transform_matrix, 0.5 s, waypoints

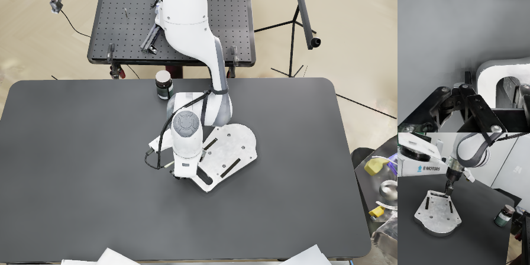R 628 48 14, 1 -1 -100, -66 75 -1, 45. Camera 1031 79 1109, -45 0 -89, 0 100 0
matrix: -0.752 -0.659 0.013 0.628 -0.659 0.752 -0.007 0.048 -0.005 -0.013 -1.000 0.014; gripper: 0.045

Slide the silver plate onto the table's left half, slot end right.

matrix: -0.880 -0.475 -0.005 0.550 -0.475 0.880 0.005 0.047 0.002 0.007 -1.000 0.022
